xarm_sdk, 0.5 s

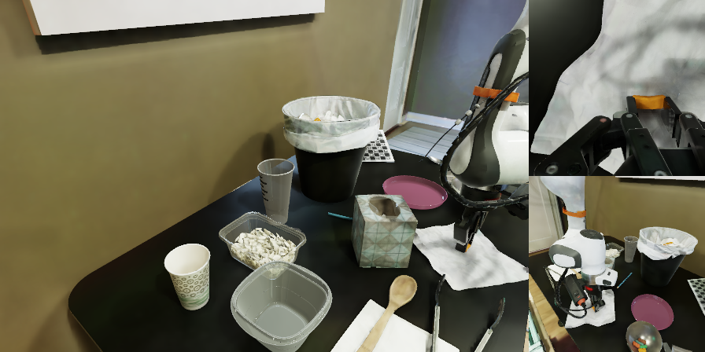R 310 -161 18, 0 0 -100, 11 99 0, 30. Camera 221 604 543, 63 -62 -46, -72 -69 -4
arm.set_servo_cartesian([310.3, -160.5, 17.6, 179.8, 0.0, 173.7])
arm.set_gripper_position(288)

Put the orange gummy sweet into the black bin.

arm.set_servo_cartesian([313.1, -159.9, 45.8, 179.8, 0.1, 173.7])
arm.set_gripper_position(0)
